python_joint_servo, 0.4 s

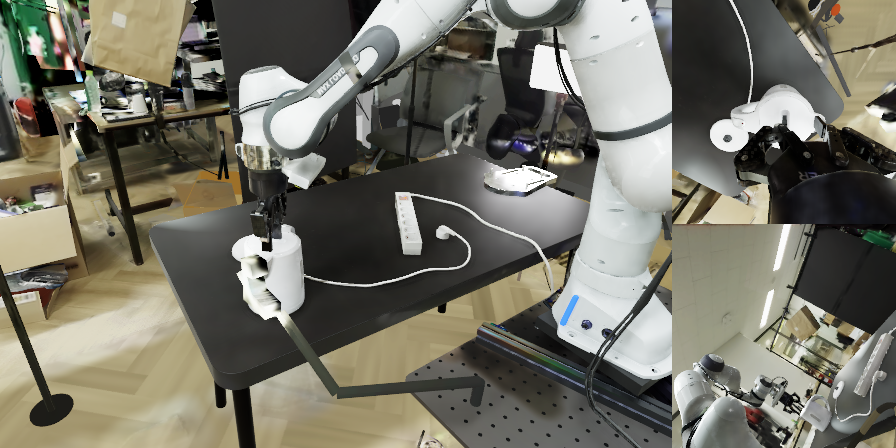R joints 38 28 8 -105 -1 133 0, 446 464 179, -5 3 -100, -71 70 5, 53. Camera -342 790 680, 75 -46 -48, -52 -85 0
arm.servo_j([0.671, 0.494, 0.131, -1.833, -0.012, 2.322, 0.005])
arm.gripper.move(0.053)

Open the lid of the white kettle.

arm.servo_j([0.674, 0.522, 0.127, -1.823, -0.018, 2.360, 0.012])
